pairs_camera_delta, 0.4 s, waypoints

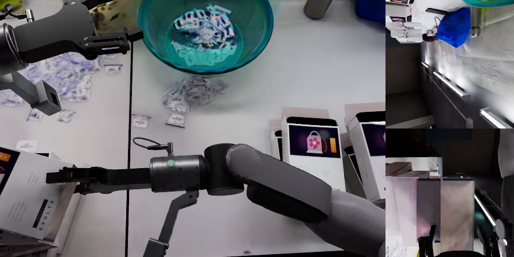R -204 88 541, -100 5 -5, 2 -39 -92, 69. L -92 -152 452, 92 -35 16, -38 -85 35, 70. Camera 803, 1 -39 -92

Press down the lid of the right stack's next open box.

R: position x=+5 y=-1 z=-1 grip=+2 | L: position x=+0 y=+0 z=+0 grip=+1
